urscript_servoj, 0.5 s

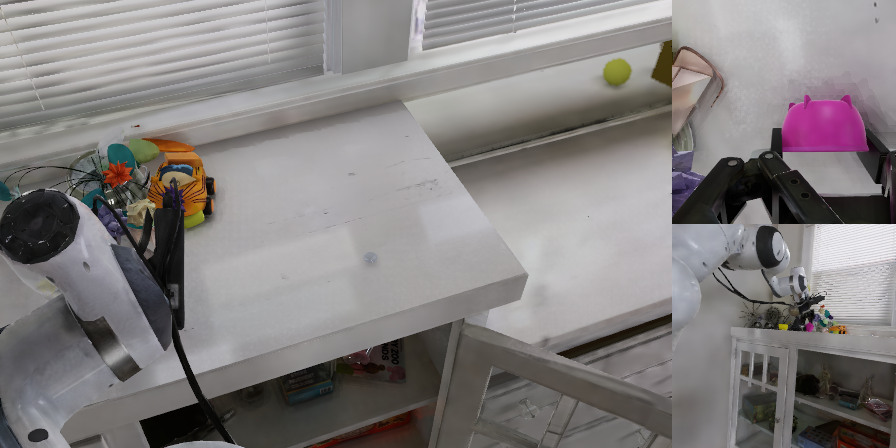R joints 6 38 5 -61 -13 124 -58, 840 104 28, 43 -9 -90, -86 27 -44, 58. Camera 229 51 751, 64 -26 -72, -38 -93 0
servoj([0.1050, 0.6675, 0.0858, -1.0597, -0.2300, 2.1626, -1.0133])
rq_move(86)

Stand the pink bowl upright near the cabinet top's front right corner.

servoj([0.0891, 0.5879, 0.0888, -1.1719, -0.1874, 2.2308, -0.9589])
rq_move(200)
